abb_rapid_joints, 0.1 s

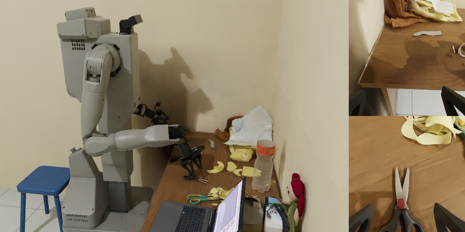R joints 9 -8 2 109 -52 -49 -59, 503 -301 58, 50 -29 -81, -50 -87 0, 71. L joints -57 4 2 -131 6 5 0, 276 241 115, 93 -1 -36, -1 -100 2, 89. Camera 547 -1752 881, -10 93 -34, 99 11 0
T_ROB_R: MoveAbsJ [9.4,-8.1,2.1,109.3,-52.3,-48.9,-58.7], vmax, fine, tool0;
T_ROB_R: g_MoveTo 70.6;
T_ROB_L: MoveAbsJ [-57.3,4.4,2.5,-130.6,5.8,4.5,-0.1], vmax, fine, tool0;
T_ROB_L: g_MoveTo 88.8;

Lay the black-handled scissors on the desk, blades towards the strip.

T_ROB_R: MoveAbsJ [9.4,-8.0,2.0,109.0,-52.3,-49.1,-58.8], vmax, fine, tool0;
T_ROB_R: g_MoveTo 71.0;
